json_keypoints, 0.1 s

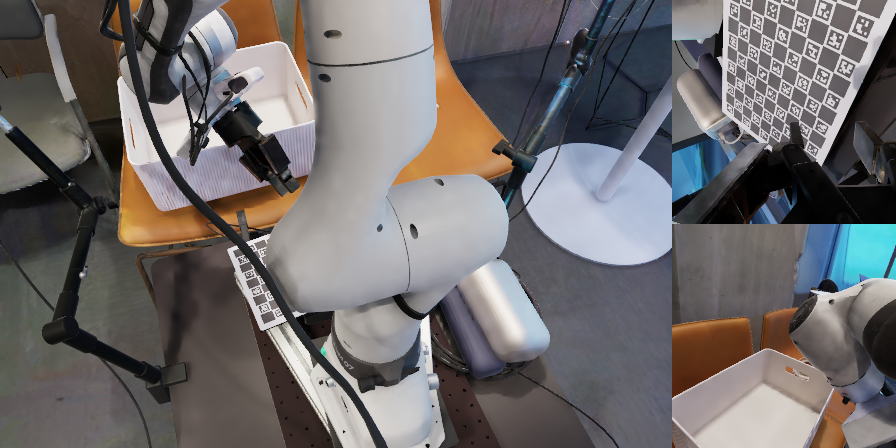R 329 55 186, -64 -44 -63, 56 29 -78, 43. Camera -288 136 940, 56 -15 -81, -27 -96 0
{"arm": {"points": [405.9, 108.6, 260.9, 311.2, 46.1, 210.5, 346.6, 64.5, 161.2]}}

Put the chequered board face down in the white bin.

{"arm": {"points": [414.1, 109.1, 238.3, 314.2, 48.6, 196.6, 348.5, 60.3, 145.0]}}
